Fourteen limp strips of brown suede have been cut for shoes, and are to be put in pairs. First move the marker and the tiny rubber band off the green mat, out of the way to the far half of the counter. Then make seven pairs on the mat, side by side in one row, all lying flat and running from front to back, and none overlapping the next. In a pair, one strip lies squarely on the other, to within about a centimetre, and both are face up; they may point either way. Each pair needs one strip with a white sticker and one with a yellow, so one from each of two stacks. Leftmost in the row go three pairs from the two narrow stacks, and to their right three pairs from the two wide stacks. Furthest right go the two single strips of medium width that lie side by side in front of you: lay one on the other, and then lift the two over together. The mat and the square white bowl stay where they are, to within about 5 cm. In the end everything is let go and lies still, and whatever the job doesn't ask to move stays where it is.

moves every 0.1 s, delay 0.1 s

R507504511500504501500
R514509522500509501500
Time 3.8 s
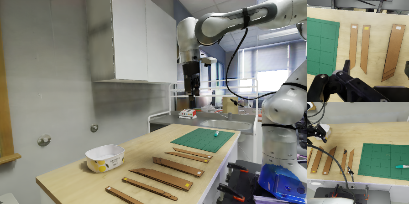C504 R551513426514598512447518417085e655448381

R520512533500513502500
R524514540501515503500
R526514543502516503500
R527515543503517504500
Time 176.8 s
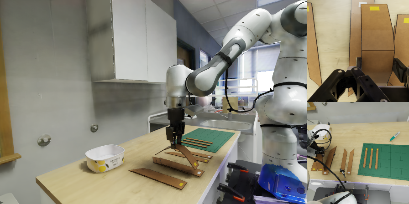C504 R525564411499600502443501418052e630441400

R509492504
R507493502
R505494501
R504494500
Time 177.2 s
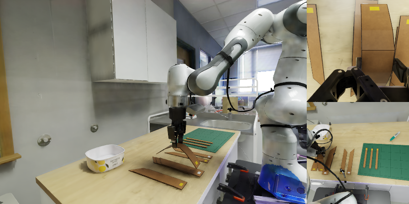C504 R527563412499600502443501418052e632441399

R503494500
R502494500
R500495500
R499497499
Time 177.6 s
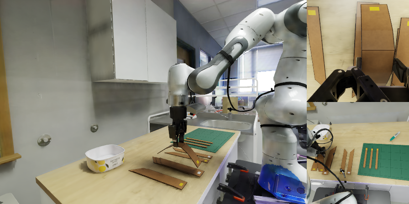C504 R528562412500600501443501418052e633441399

R498498498
R497500498
R497500498
R497501498
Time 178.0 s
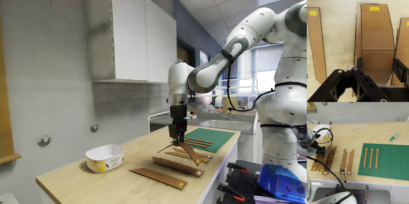C504 R528561413500600501443501418052e634441399

R498501499
R499502499
R499502500
R499502500
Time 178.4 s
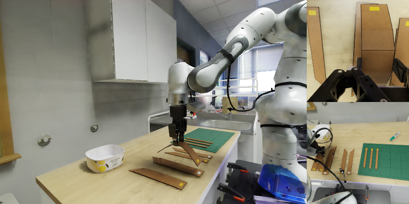C504 R528561412500600501443500418052e634441399

R499502500
R499502500
hold
hold
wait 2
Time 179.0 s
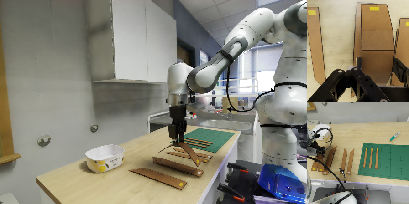C504 R528561412501600500443501418052e633441400

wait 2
R506500512
R513500523
R520500535
R527501543501501500490
R532501546
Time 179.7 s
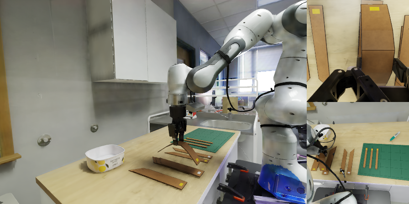C504 R529562417501600499441499419052e633441400

R535499547
R537498547
R537498545503499501490
R537498545
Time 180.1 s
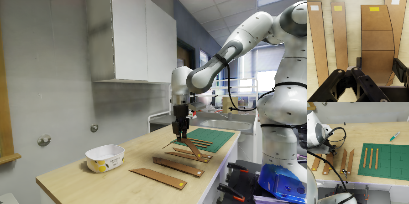C504 R535562430501600498440499420052e636441401

R537498544503500501490
R535499543
R535499543
R535499543502499500490
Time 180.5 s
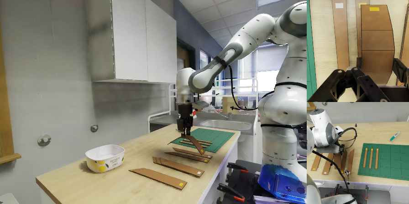C504 R543562443501600499438499422052e639442401

R534499542
R534500542502499500490
R534499542
R533499541502499500490
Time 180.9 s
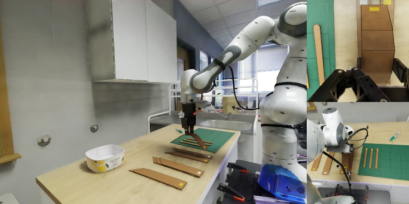C504 R551563456501600499437499422052e641442402

R532499542
R531498544503500500490
R529498545
R528499546
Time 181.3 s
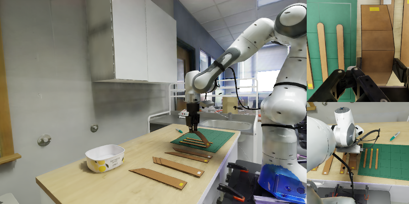C504 R560563467500600498435499424052e642442403

R527500547502499500490
R526502547
R526502548
R526503549503498498490
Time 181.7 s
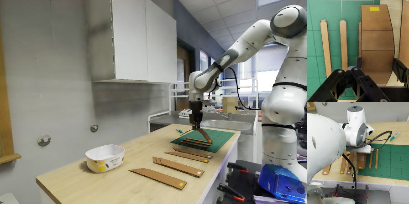C504 R567562479499600498434498425052e641442405

R526503549503498498490
R526503549503498498490
R526503550503498499490
R526503549502498499490
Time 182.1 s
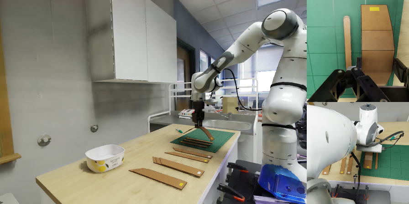C504 R575563492500600499434499425052e638442408

R526504550502498499490
R525505549
R523505548
R521513545
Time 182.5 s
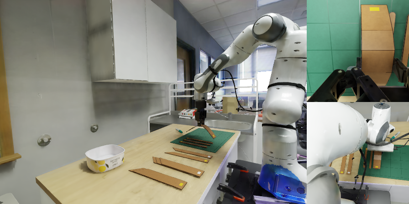C504 R583563504500600499434500425052e633442413

R519521542
R513535531
R508544521
R504546513
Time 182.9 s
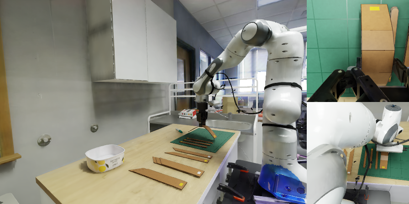C504 R588568514500600499434499425052e626443419

R502536509
R502530506
R501525504
R500522504502498501490
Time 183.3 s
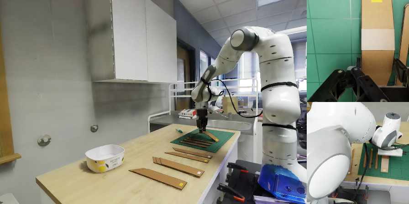C504 R589579516502600499434500425052e618445425

R500516503502498501490
R500515502502498501490
R501513501
R501513501
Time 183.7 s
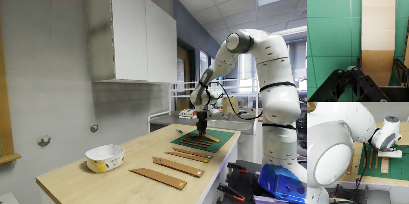C504 R589584516502600499434501425052e614447428

R501513501
R501510501
R501510500
R501511500
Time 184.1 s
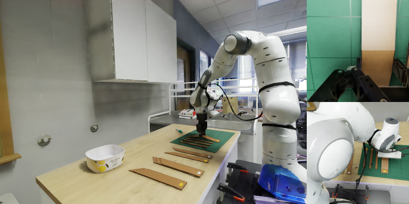C504 R588586516502600499434501425052e612448429

R501509500
R502507500
R502505500
R502503500
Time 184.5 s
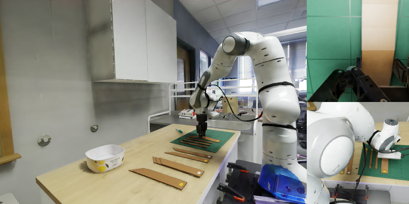C504 R588588517502600499434501425052e611448430

R502502500
R501501499
R500500498
R499499498
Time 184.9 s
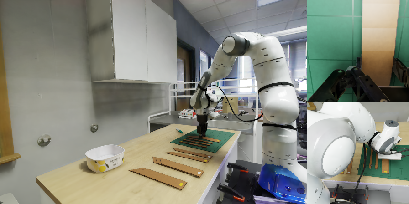C504 R589589517501600501435501424052e611449431

R499499498
R499498498
R500498499
R500498499
R500498499
R500498499
R500498499
hold
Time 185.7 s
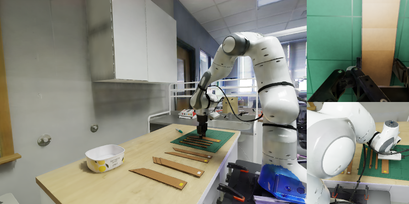C504 R589589517501600501435501424052e611448431

R500499499500500500524
R500500499500500500524
R500500500500500500524
R500500500500500500517
